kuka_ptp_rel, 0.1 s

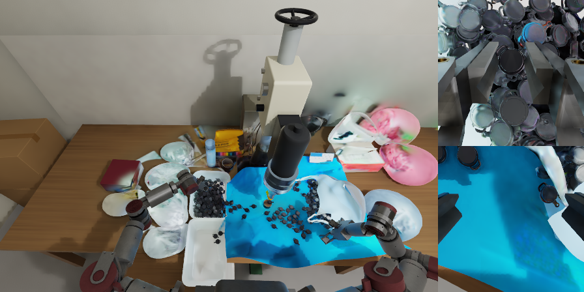R joints 136 -28 -87 -121 84 129 12, 321 -460 159, 30 3 -95, 61 -77 17, 82. L joints 13 75 -12 -54 -69 65 -22, 604 188 71, 33 -22 -92, -55 -83 0, 23. Camera -53 62 1222, 66 3 -75, 3 -100 -1

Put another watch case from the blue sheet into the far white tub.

L: PTP_REL {A1 0.01, A2 0.08, A3 0.01, A4 0.15, A5 0.04, A6 0.00, A7 -0.06}
L: GRIP(36.6)
